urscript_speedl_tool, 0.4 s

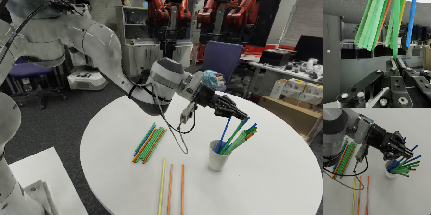R 269 272 435, 84 32 -44, 46 2 89, 6. Camera 545, 1 49 87, 100 -2 0

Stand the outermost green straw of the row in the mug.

speedl(in_tool([0.001, 0.000, 0.002, 0.00, 0.01, 0.00]), a=5)
rq_move(187)
